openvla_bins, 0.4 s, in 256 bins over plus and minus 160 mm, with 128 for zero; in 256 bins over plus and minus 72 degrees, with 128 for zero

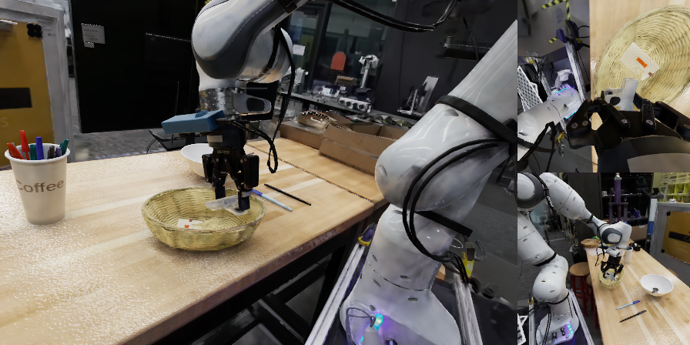R -52 62 580, 7 98 16, -72 -7 70, 67. Camera 350, 16 -92 -37

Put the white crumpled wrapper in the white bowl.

108 82 194 127 134 131 79
